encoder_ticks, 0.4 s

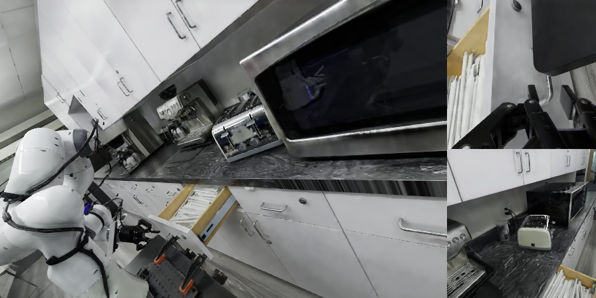R joints 50 54 32 -116 -60 91 57, 196 313 -92, 52 -70 -48, -68 1 -74, 28. Camera 130 -686 371, 50 81 -32, 62 -58 -53
2613,2659,2407,725,1364,3081,2698,28

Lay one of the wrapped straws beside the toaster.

2408,2408,2526,488,1335,3315,2507,18
